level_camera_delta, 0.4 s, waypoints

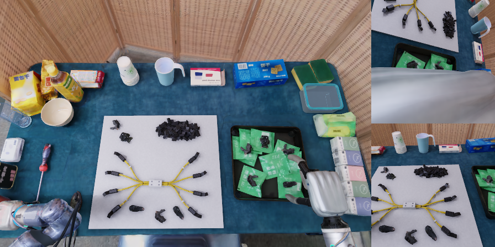R 293 638 89, -58 71 40, -1 -50 87, 100, tips -29 63 140, -36 153 138, -48 81 99, -53 75 77, -67 75 62. L -523 797 24, -2 94 35, -100 0 -4, 12, tips -3 93 113, 16 108 143, 21 86 90, 34 80 75, 51 84 68. Camera 840, 0 93 37, 100 0 0

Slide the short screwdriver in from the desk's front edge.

L543507392502504490509t500500501i500502501
